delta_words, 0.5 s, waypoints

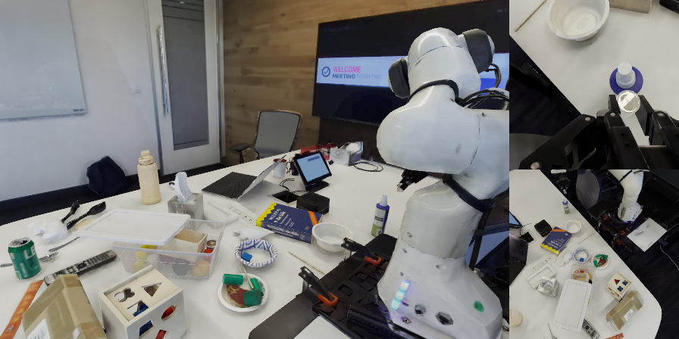R 589 407 1002, -61 78 -11, 9 20 98, 23. Camera 635, 1 33 94, 100 -3 0

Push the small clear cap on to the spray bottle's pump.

R left 5 up 1 away 6 tipaway 1 tipleft 2 close 22
